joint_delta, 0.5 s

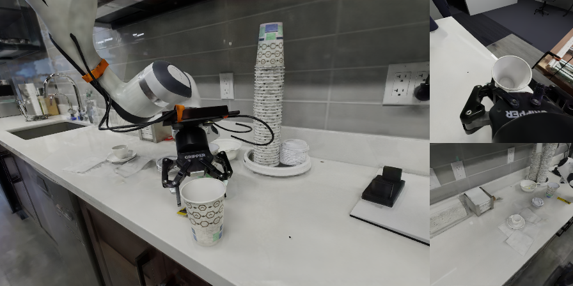R joints -19 18 -2 -121 -47 111 -41, 400 -327 79, -50 -56 -66, -75 66 2, 88. Camera 126 -581 332, 75 58 -32, 59 -81 -7

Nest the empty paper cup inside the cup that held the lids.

R499506496499494517510494
